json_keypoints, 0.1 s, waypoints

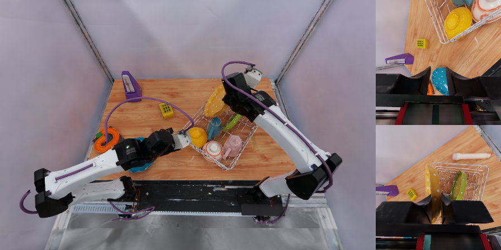R 362 -155 294, 83 -17 -54, -37 -88 -30, 19. L 199 125 197, 68 -32 -66, -73 -40 -55, 42. Camera -113 11 855, 51 3 -86, 2 -100 -2
{"right": {"points": [262.6, -135.4, 358.3, 369.0, -138.2, 299.6, 354.7, -172.4, 288.1]}, "left": {"points": [118.1, 163.8, 276.0, 176.7, 112.8, 179.4, 222.2, 138.0, 213.8]}}

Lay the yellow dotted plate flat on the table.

{"right": {"points": [283.6, -113.0, 362.2, 391.1, -103.6, 308.8, 386.2, -120.7, 299.6]}, "left": {"points": [146.5, 150.1, 312.5, 201.8, 77.8, 228.3, 248.6, 100.3, 262.9]}}
